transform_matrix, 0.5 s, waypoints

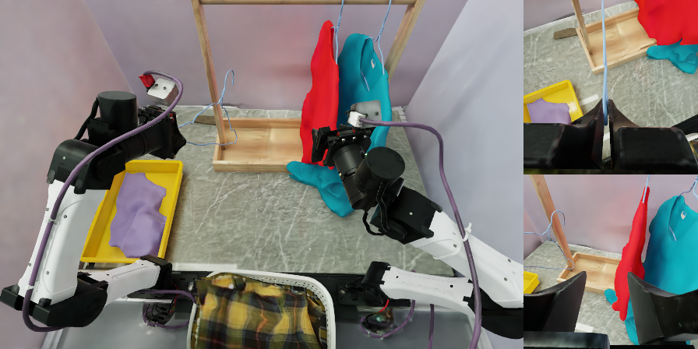R 245 -133 425, 97 23 7, 23 -97 0, 60. L 251 205 381, 80 -34 -49, -38 -92 3, 3. Camera -185 -11 884, 56 4 -83, 3 -100 -2
right matrix: -0.064 0.229 0.971 0.245 -0.015 -0.973 0.228 -0.133 0.998 0.000 0.066 0.425; gripper: 0.060
left matrix: 0.466 -0.382 0.798 0.251 -0.167 -0.924 -0.344 0.205 0.869 0.027 -0.494 0.381; gripper: 0.003

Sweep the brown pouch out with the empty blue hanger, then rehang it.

right matrix: -0.065 0.229 0.971 0.245 -0.016 -0.973 0.228 -0.133 0.998 -0.001 0.067 0.425; gripper: 0.062
left matrix: 0.513 -0.408 0.755 0.200 -0.182 -0.911 -0.369 0.233 0.839 0.052 -0.542 0.395; gripper: 0.000
